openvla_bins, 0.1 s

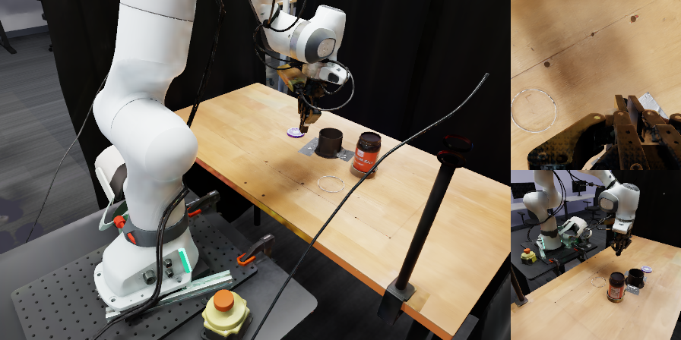R 149 -130 1119, -14 82 55, -25 -57 79, 10. Camera 674, 0 -81 -58

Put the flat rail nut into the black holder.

137 123 133 130 134 126 0
